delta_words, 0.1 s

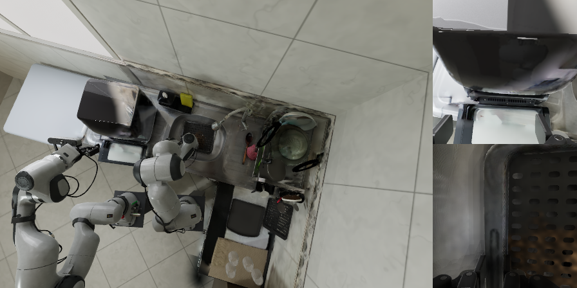R -170 1477 173, -1 100 -8, 19 8 98, 22. L -652 961 141, 3 86 51, 100 2 -10, 89. Camera 1514, 0 99 15, 100 0 0

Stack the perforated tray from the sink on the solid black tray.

R left 2 up 5 near 1 tipaway 0 close 22
